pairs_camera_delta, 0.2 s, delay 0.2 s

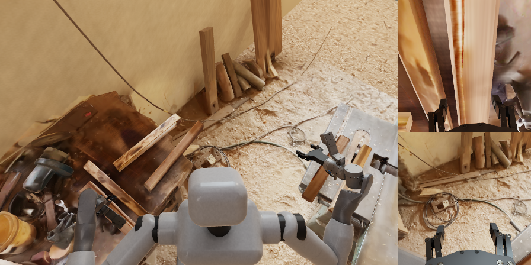R 493 78 1103, -29 -34 89, 92 -34 17, 72. L -425 343 1100, -12 38 92, -61 70 -37, 72. Camera 1194, -2 -53 -85

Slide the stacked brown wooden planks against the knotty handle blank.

L: position x=-1 y=+8 z=-5 rotation rx=+0.3 ry=+0.3 rz=-0.2 grip=+1
